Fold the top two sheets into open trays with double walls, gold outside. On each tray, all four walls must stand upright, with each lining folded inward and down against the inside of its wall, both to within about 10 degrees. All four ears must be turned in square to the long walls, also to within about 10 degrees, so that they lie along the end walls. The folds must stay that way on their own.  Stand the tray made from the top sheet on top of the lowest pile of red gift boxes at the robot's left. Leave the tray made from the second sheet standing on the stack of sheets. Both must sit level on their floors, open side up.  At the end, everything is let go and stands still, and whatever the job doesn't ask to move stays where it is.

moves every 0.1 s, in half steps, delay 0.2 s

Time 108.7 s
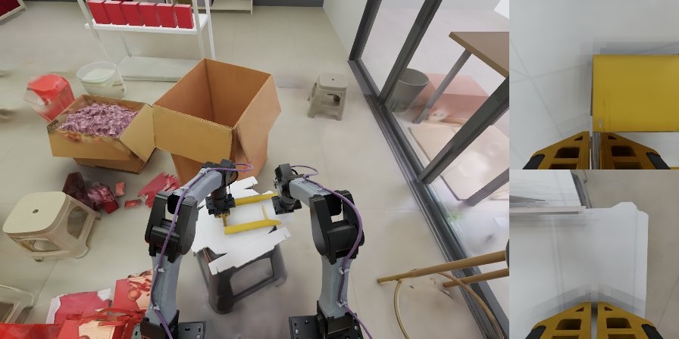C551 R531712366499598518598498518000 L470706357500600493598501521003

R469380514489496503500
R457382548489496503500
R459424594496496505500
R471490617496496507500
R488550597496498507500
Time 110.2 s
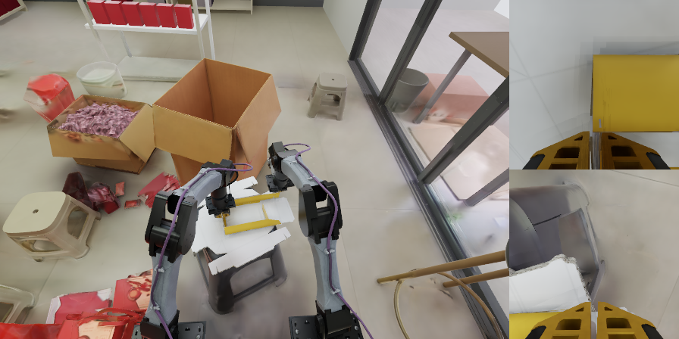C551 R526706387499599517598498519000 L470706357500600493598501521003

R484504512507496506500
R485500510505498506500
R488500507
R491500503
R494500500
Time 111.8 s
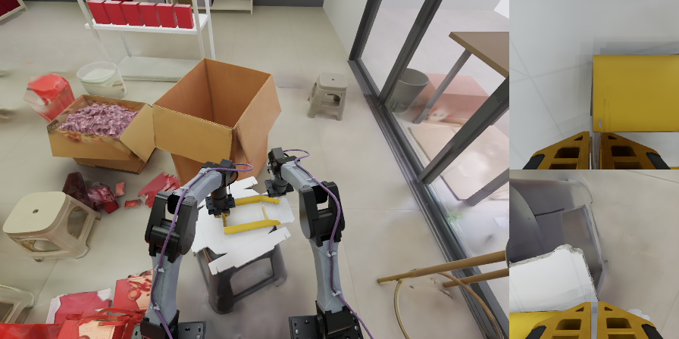C551 R525709380497598518598500520000 L470706357500600493598501521003

R489464466512504502500
R487472473508504500500
R487474480508504500500
R486472485509504498500
R488470486509504498500
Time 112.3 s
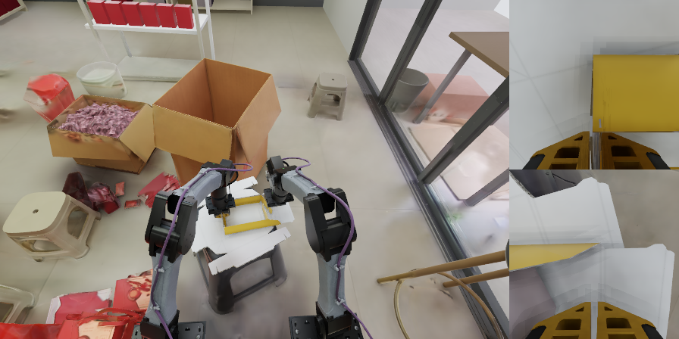C551 R522707370496598519598501520000 L470706357500600493598501521003

R493468496509504498500
R498472499509502498500
R501478502507502498500
R501482498
R499482498505500497500
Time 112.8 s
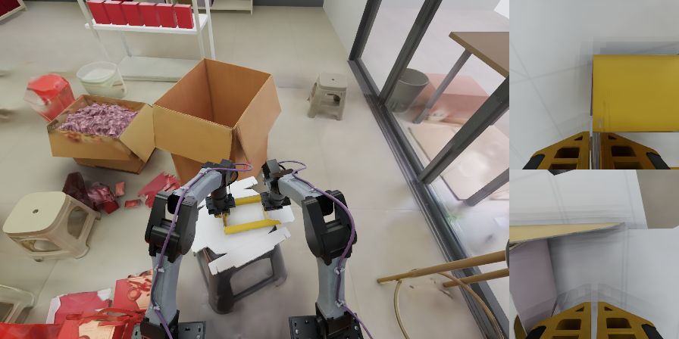C551 R519707367495598518598501520000 L470706357500600493598501521003

R497484495
R499480502
R501480502
R502476507507502498500
R504476507507502498500
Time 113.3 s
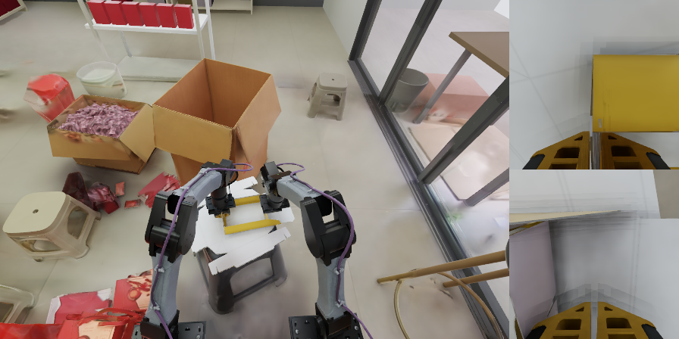C551 R518708365495599517598501521000 L470706357500600493598501521003

R504476507507502498500
R504476507507502498500
R504476507507502498500
R505480506505502497500
R505486506
R505496504
R504498501
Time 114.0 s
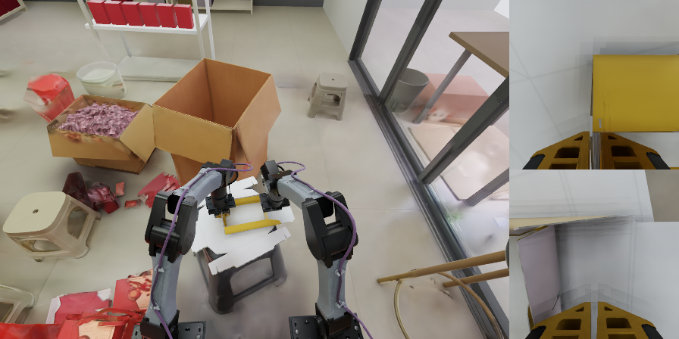C551 R518706366495598519598501520000 L470706357500600493598501521003

hold
hold
hold
hold
hold
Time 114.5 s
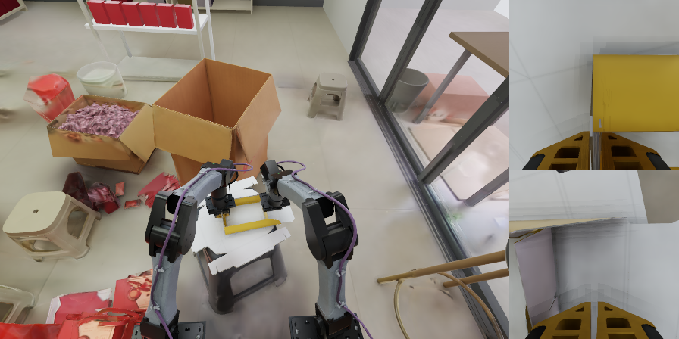C551 R519705366496598520598500520000 L470706357500600493598501521003

R501504498
R501504498
R501504498
R520496489493496502500
R539488480489492503500
R554462493492488512540
R563436513499486523540
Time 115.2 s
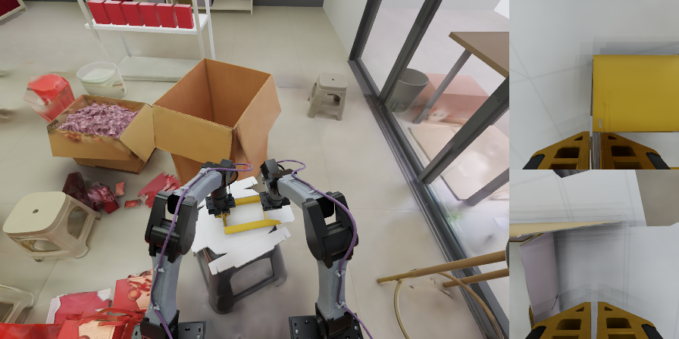C551 R520705366497598519598499521000 L470706357500600493598501521003

R538448513496488555540
R507474504488488582523
R497494491480488594515
R496498484479488598500
R504504493483492593500
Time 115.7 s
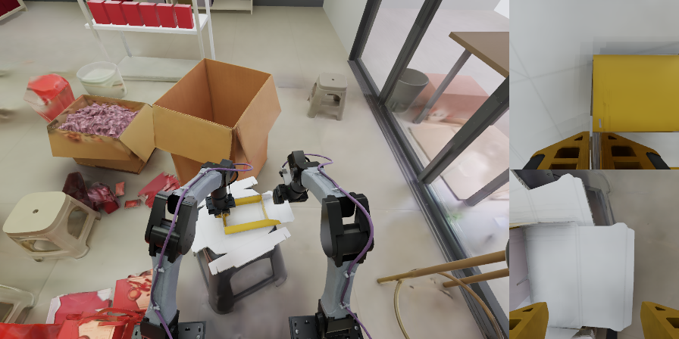C551 R532697369471594516595525519062 L470706357500600493598501521003

R513508498486494590500
R515532506491496571500
R514554517499498552500
R491562495497496530500
R475558480496496513500
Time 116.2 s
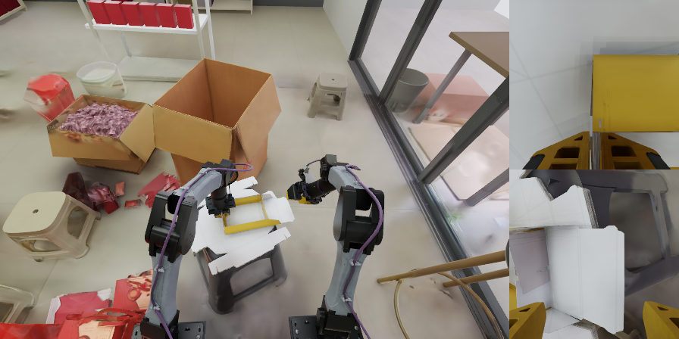C551 R541701372437577512578562513062 L470706357500600493598501521003

R470538481499494510500
R474528484499496510500
R483516495502498509500
R489514495502500509500
R490514493499500510500
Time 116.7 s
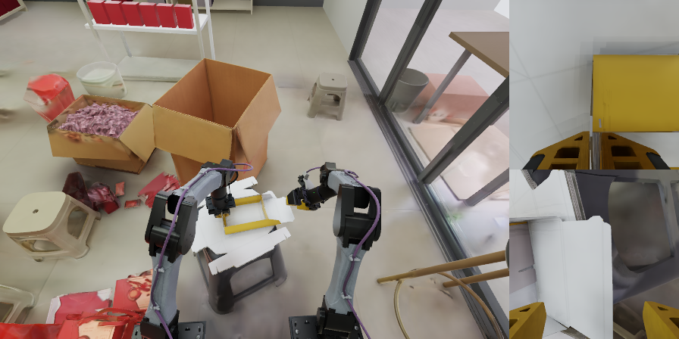C551 R539706370435576509576564513062 L470706357500600493598501521003

R490514493499500510500
R489508495499500510500
R490506497500500508500
R494504498500500506500
R496504499
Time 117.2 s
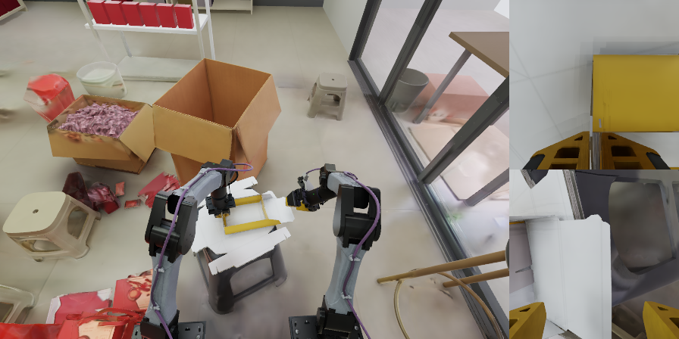C551 R538708369434574510575565513062 L470706357500600493598501521003

R499504498
R501504498
R501506498
R501506498
R501506498
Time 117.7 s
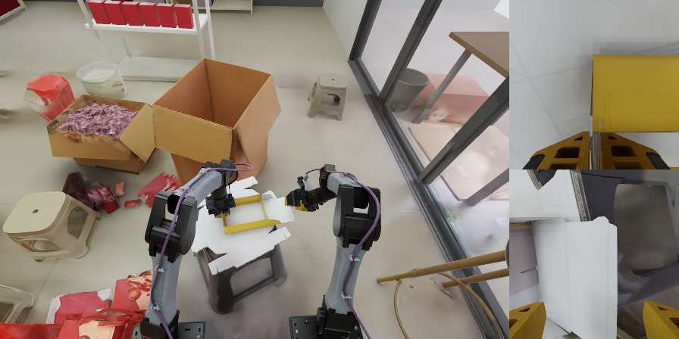C551 R538707369432573510573567514062 L470706357500600493598501521003

R501506498
R501504498
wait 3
R488492507506502500489
R471484514513504498489
R456482508511502497488
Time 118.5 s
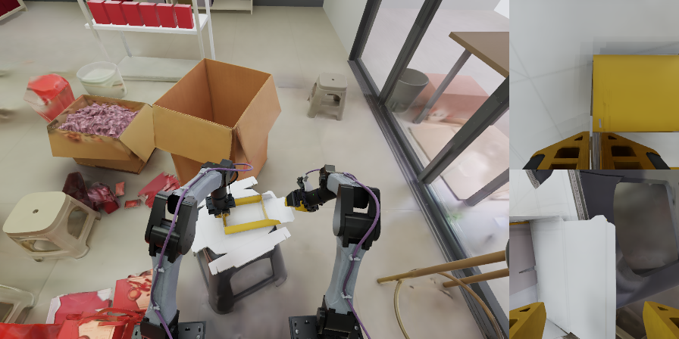C551 R538708369432573510573567513057 L470706357500600493598501521003

R449474504509500497494
R466450509511498497492
R488434513511500497495
R506424516513500498493
R516420517512502495495
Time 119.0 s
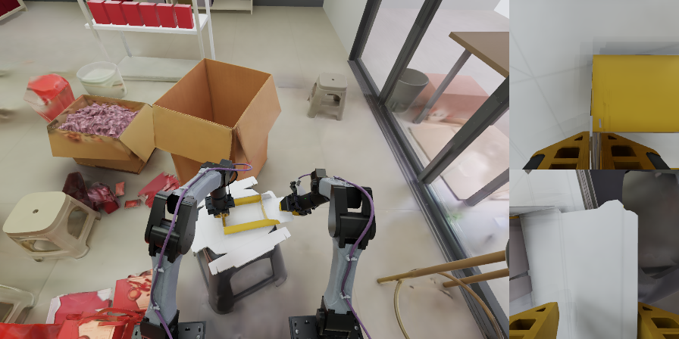C551 R531711367432573508573567512041 L469706357500600493598502522003

R509412513509502490489
R500406508509502484491
R497404510509504476485
R501408511512508466489
R486422504514508452484
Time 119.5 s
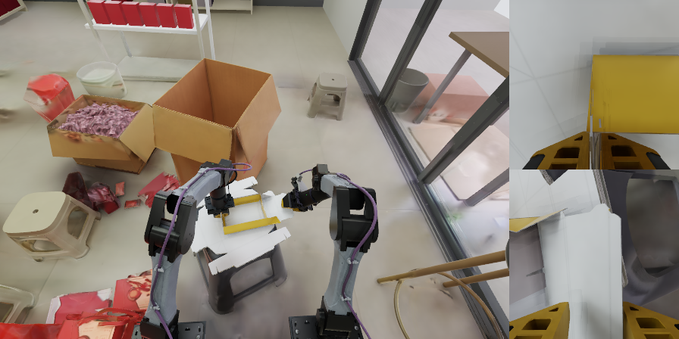C551 R531704368435575510576564512024 L470706357501600493598501522003

R474436496518510441489
R489454497518508432495
R518474501520508427500
R540470512522514421500
R543454517525516418500
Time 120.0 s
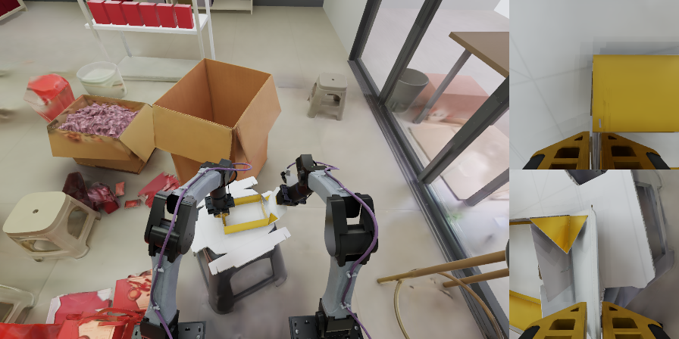C551 R524697366460590514591538517005 L470706357501600493598501522003

R537460515524514413500
R531470514522510411500
R531468514522510413500
R531468514523510415500
R517472511521508423523
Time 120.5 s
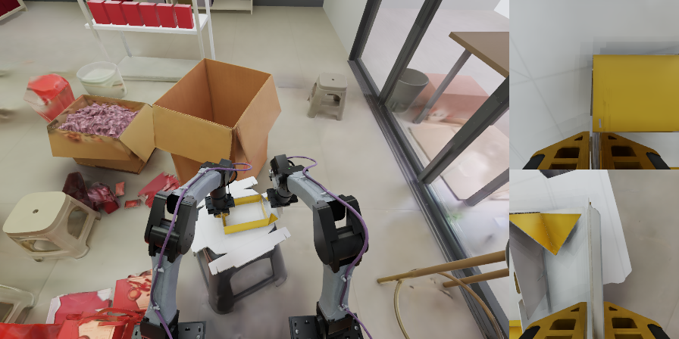C551 R523698366501598522598494519005 L470706357501600493598501522003

R502476509521504431523
R493482504513502464512
R492486498505502491500
R504482501
R506482502
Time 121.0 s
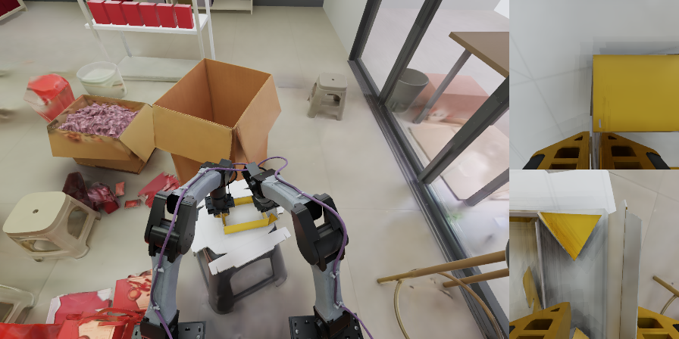C551 R518699365526592528592467522028 L470706357500600493598501522003

R508482502
R510482503
R510482503
R510482503
R508482502
R508482502
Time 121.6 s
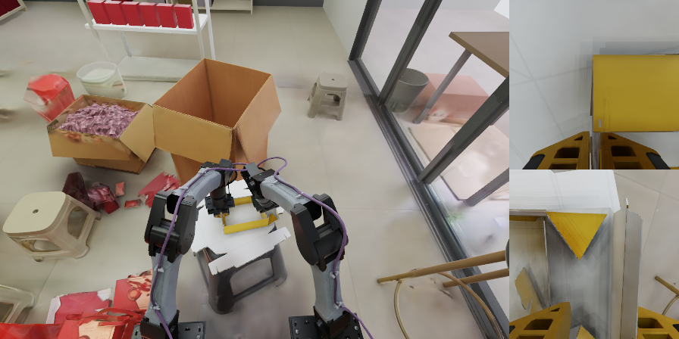C551 R518699365526593527592468521028 L470706357500600493598501522003

R508482502
R507484506
R504484507
R504486507506500500500
R502488507
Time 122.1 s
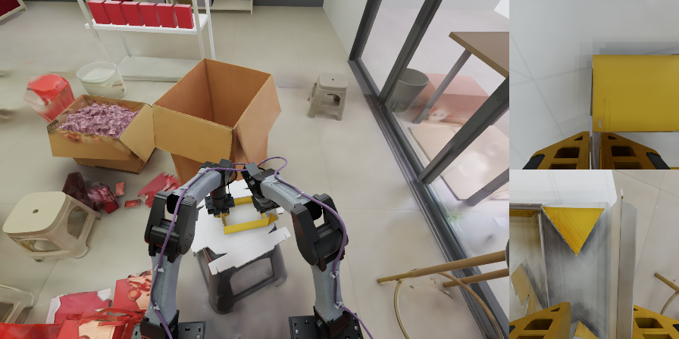C551 R518699364526593526592468521028 L470706357500600493598501522003

R503490505
R503490505
R503492505
R501494504
hold
R500504500
